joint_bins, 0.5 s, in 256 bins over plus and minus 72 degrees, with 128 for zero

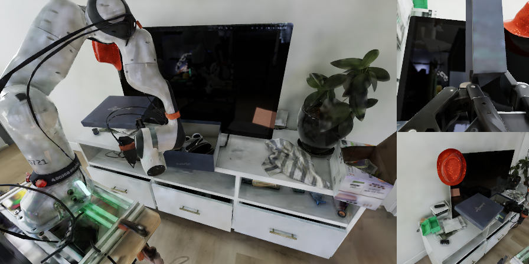R joints -11 44 -23 -147 97 68 -100, 386 33 433, 61 79 7, -10 -1 99, 32. Camera -174 -631 906, 71 42 -56, 48 -88 -5

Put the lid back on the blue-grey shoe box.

110 132 119 154 115 126 147 0
